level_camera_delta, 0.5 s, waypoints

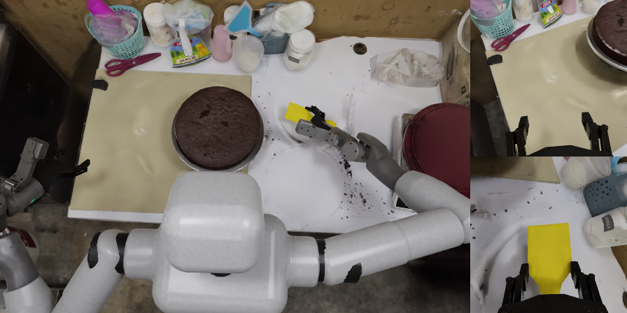R 255 1100 504, -44 57 69, 30 -63 72, 56. L -434 937 304, 36 59 72, 90 -3 -43, 72. Camera 1190, 1 95 31, 100 -1 0

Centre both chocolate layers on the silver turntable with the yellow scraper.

R514546426462528528460
